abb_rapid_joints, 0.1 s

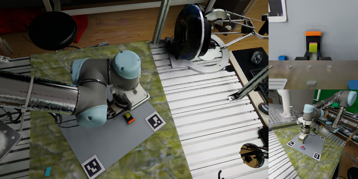R joints -9 -74 101 -118 -91 58, 577 23 22, 0 0 -100, -92 -40 0, 15. Camera 494 -272 812, 16 44 -88, 97 -22 7
MoveAbsJ [-9.0,-73.8,101.1,-118.1,-90.5,57.7], vmax, fine, tool0;
g_MoveTo 14.5;

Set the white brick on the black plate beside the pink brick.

MoveAbsJ [-9.1,-74.0,101.8,-118.3,-90.5,57.6], vmax, fine, tool0;
g_MoveTo 0.0;
